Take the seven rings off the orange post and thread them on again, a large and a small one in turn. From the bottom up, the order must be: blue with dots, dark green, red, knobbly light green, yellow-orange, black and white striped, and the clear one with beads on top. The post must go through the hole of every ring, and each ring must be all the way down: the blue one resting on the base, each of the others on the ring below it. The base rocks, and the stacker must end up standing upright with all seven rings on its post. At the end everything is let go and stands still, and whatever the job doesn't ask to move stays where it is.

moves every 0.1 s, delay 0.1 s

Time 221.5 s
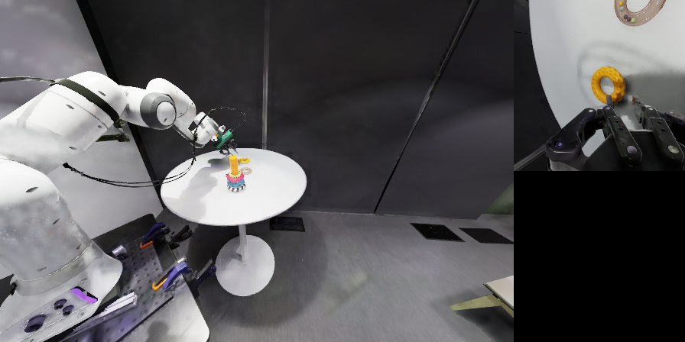C529 R461607501554581523427559466030e409513376

R501503503
R501502502
hold
hold
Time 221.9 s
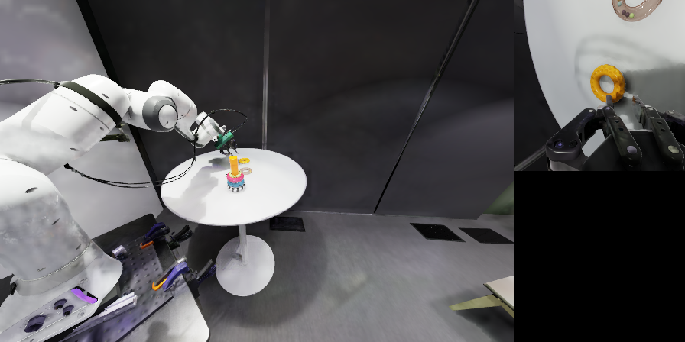C529 R462607502552582523425557467030e410515376

hold
R499499498
R499499498
R500499498
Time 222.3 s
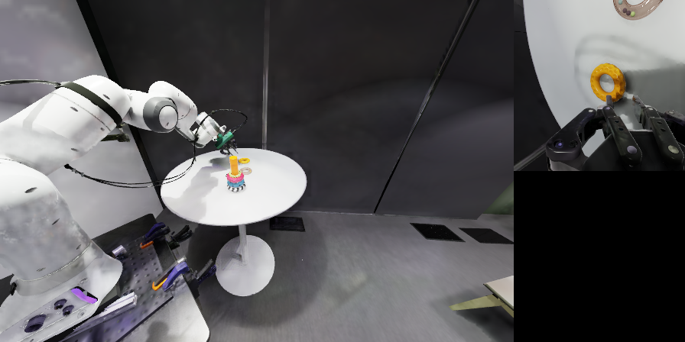C529 R462608502552582523425557466030e410515376

R500499498
R500499498
R500499498
R500499498
R500499498
R499499498
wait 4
R503506500
R506513502
R511522504
R515529507
R515527509
R515525511
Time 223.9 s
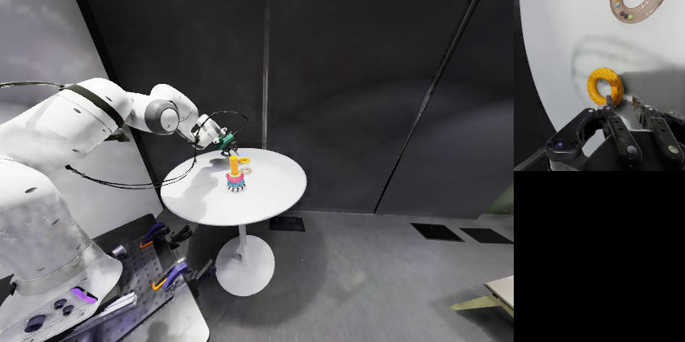C529 R463612501552582522425557466030e410518377

R514521513
R512515513
R512514512
R511513511
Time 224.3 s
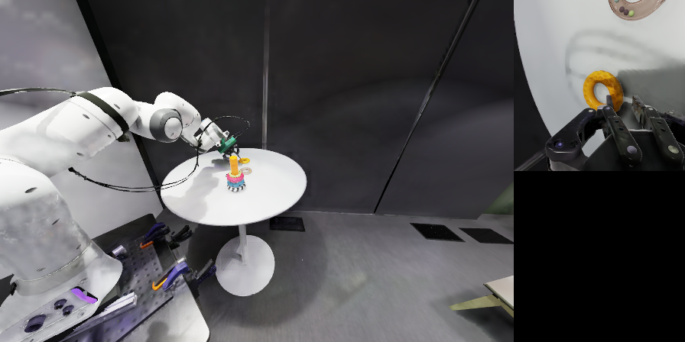C529 R465617502552583521425556466030e411524378

R511513510
R510512510
R509512509
R509513508
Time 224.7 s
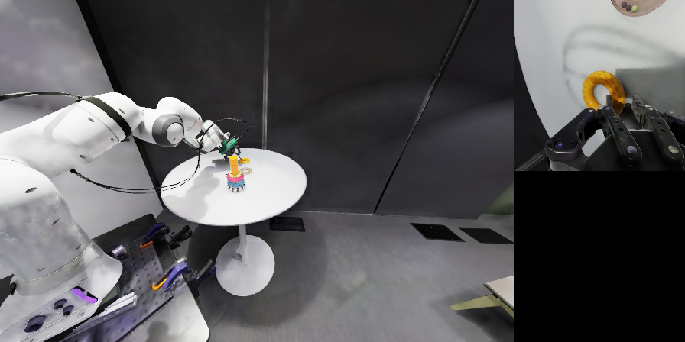C529 R467620503552583522425556466030e411528378

R508512508
R507512507
R506509507
R505507506
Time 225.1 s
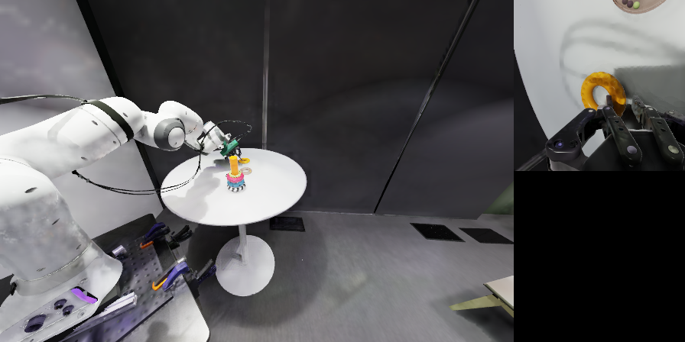C529 R468622504552582522425557466030e411531379

R504507505
R503507505
R503507505
R503507505
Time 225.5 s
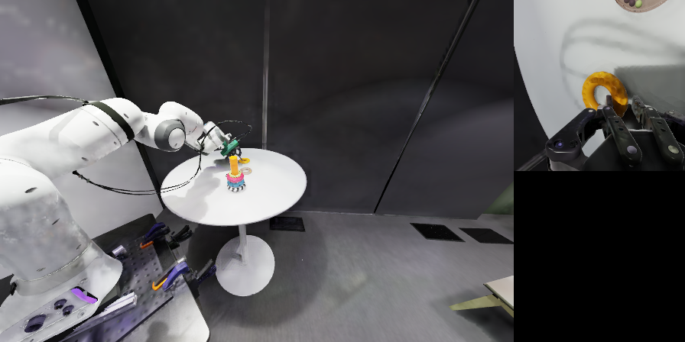C529 R469622504552582522425557466030e411532379

R502507504501499500470
R501507502500499500470
R501507501500500500473
R501505501500500500482
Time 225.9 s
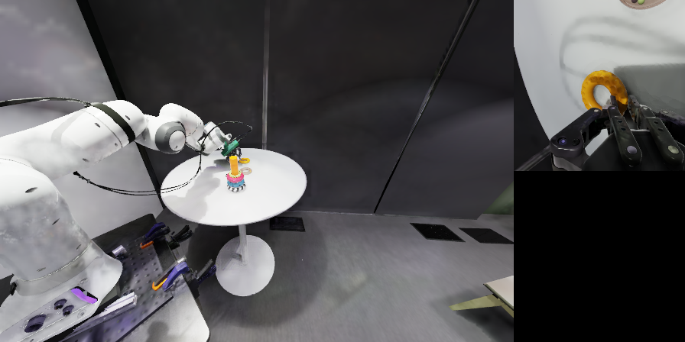C529 R469622505552582523425557466016e411534379

R500504501500500500486
R500504500500500500486
R500503500500500500486
R499503499
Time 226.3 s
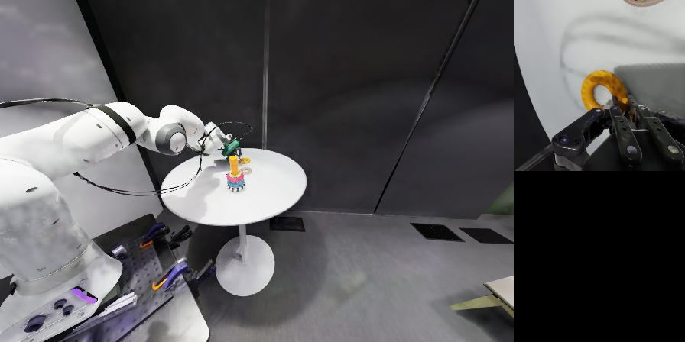C529 R469623505552582523425557466014e411535379

R499504499
R499504498
R499503498
R499504498
R499504498
R499503498
R499503498
R499504498
R499504498
R499503498
R499504498
R499495498
R499486498
R499467494
R498447489
R497434474499506500490
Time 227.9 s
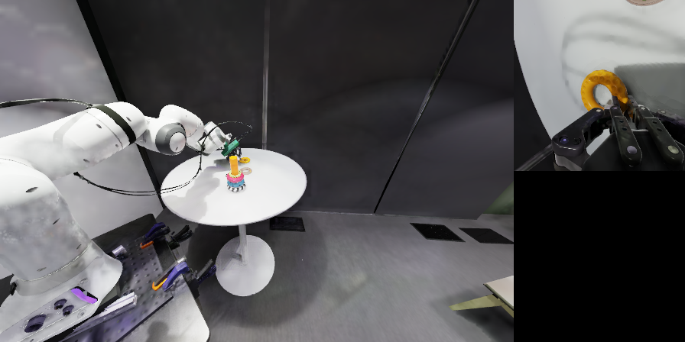C529 R469621506552582524425558466014e411533379

R496429457499512501490
R495429441498517501490
R494448446498514501490
R493451439498515501490
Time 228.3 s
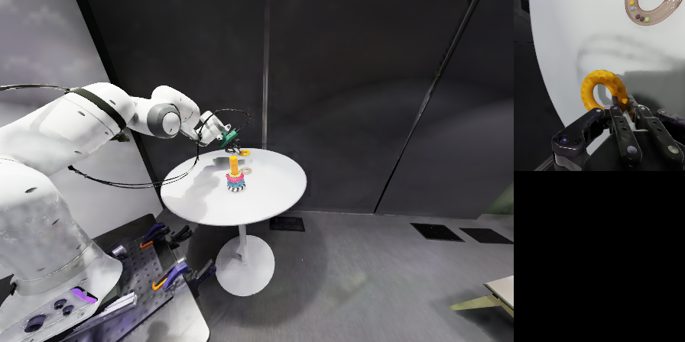C529 R469604502554582520423558474014e411518377

R492451433498516501490
R492445427499518500490
R493454439499514500490
R492450437499514500490
